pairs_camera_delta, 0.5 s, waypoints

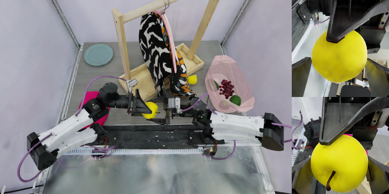R 17 62 701, -99 -6 -12, 3 -97 24, 76. L 6 68 701, 98 9 18, 20 -25 -95, 85. Camera 902, -1 -46 -89

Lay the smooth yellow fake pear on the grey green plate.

R: position x=+0 y=-1 z=+1 rotation rx=+0.0 ry=-0.1 rz=+0.4 grip=-40 | L: position x=+14 y=-6 z=+1 rotation rx=-0.2 ry=+0.3 rz=-1.4 grip=+1
